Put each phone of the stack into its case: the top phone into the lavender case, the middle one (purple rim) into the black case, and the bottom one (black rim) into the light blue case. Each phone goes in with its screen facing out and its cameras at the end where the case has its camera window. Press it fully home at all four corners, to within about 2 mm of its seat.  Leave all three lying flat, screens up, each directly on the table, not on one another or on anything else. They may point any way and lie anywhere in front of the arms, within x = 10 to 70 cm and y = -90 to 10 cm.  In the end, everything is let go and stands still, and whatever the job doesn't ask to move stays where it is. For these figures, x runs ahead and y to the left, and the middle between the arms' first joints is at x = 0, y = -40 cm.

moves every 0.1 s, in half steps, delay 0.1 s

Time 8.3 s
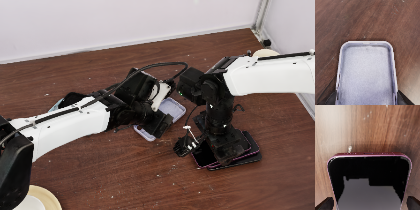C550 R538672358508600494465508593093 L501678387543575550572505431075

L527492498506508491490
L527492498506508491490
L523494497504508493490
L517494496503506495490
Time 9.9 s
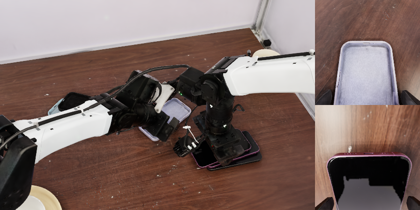C550 R538672358508600495465508593093 L505679387548572550569504428092

R500498500500500500462 L500442502
R500498500500500500474 L485416501498494502500
R500498500500500500485 L473390500498490502500
R500474500500500500484 L427392498497474503480
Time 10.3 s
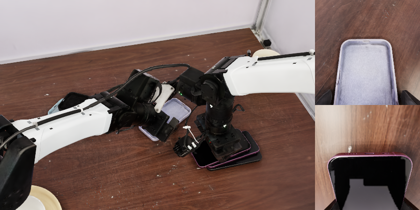C550 R538672358508600495465508593071 L504678386547574548569503428092

R500448500500500500484 L384396496497460505480
R492426506500516500490 L344416493492446506467
R486412509500532500490 L320440500490436510480
R476434515500570500490 L320464506488436509474
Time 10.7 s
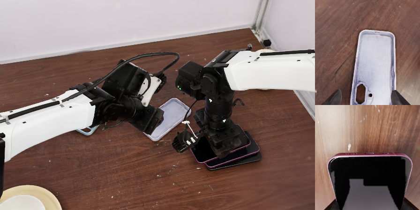C550 R535664361506600496468506595071 L489666382536578552580502440055

R472464516496600499490 L333482503488438509486
R467492517492624498490 L367486496488450508484
R461512520488636497490 L397482493490460506493
R458520523486642499490 L433476495495474505495
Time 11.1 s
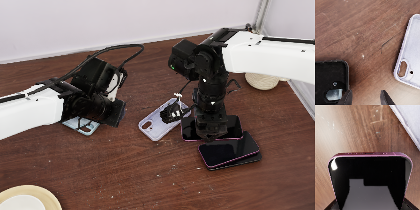C550 R530658365502600498506502600072 L469667382522582553591502459037

R455516525489646502490 L456474496499482504500
R453512526491648502490 L468476497501488504500
R451510528493650503490 L472478498501490504500
R450512530491650502490 L474476498502492502500
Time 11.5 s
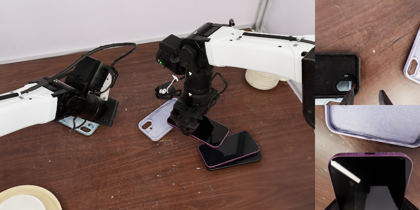C550 R523659369498600497564503577072 L465667381518583553594502465035

R452516532492650500490 L478474499502492502500
R452516530492650500490 L480476499502494502500
R450516530492650500490 L483484502
R451516528492648498490 L489496502
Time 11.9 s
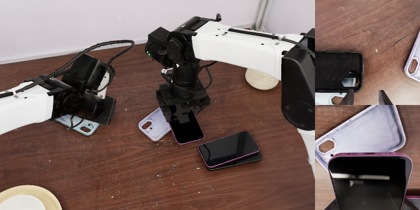C550 R514659374494600501598505521072 L464664381516582554594503467035

R449516527494648499490 L494504501
R457524525493636496490 L500506500
R468530523493626496490 L502504498
R491546523491596494490 L504504501
